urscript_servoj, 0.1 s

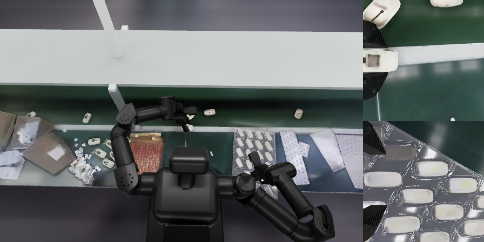R joints 88 -47 -67 -152 -75 65 -4, 140 -401 42, 17 6 -98, 35 -94 0, 85. L joints -92 25 -106 -88 48 44 -42, 463 -11 47, -3 -31 -95, -100 8 0, 44. Camera -163 8 1363, 45 2 -89, 2 -100 -1
servoj([1.5391, -0.8141, -1.1687, -2.6506, -1.3024, 1.1359, -0.0685]) # right
rq_move(54) # right
servoj([-1.6002, 0.4325, -1.8504, -1.5294, 0.8332, 0.7757, -0.7324]) # left
rq_move(152) # left

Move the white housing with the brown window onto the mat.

rq_move(53) # right
servoj([-1.5886, 0.3746, -1.8368, -1.6786, 0.8673, 0.8494, -0.6494]) # left
rq_move(255) # left
